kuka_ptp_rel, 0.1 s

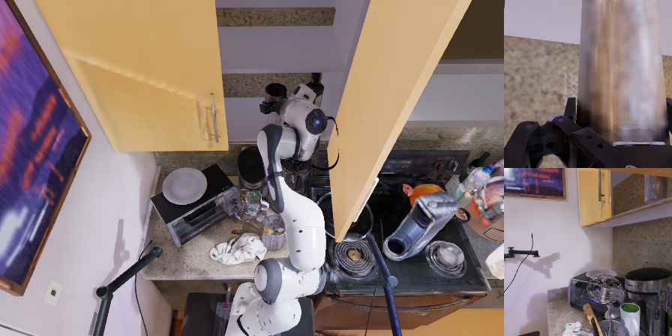R joints 78 -28 -69 -80 -8 130 -22, 664 -109 745, 82 28 -49, -31 95 0, 77. Camera -254 -26 1528, 61 0 -79, 0 -100 0

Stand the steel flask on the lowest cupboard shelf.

PTP_REL {A1 0.57, A2 0.14, A3 -0.69, A4 -0.07, A5 0.07, A6 0.41, A7 -0.05}
GRIP(36.3)
